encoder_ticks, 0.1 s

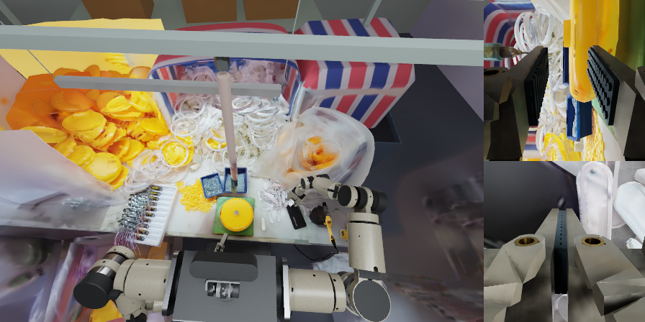R joints 8 86 101 65 -20 35 -124, 415 -310 28, 0 0 -100, 67 75 0, 0. L joints -46 -95 155 -74 151 62 -29, 202 61 60, 94 -35 2, 1 -1 -100, 26. Camera 33 -43 1219, 48 3 -88, 6 -100 0
2143,3024,3195,2787,1821,2449,635,0,1519,962,3816,1203,3764,2759,1723,26

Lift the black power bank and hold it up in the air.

2139,3026,3195,2785,1822,2447,635,0,1519,962,3816,1203,3764,2759,1723,25
